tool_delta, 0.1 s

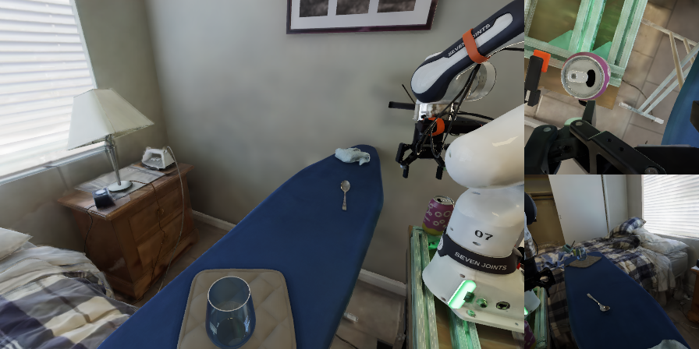R 476 356 699, -2 98 -19, -99 2 17, 88. Camera 454, -1 43 90, 100 1 0

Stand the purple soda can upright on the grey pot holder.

R511459510499501498501
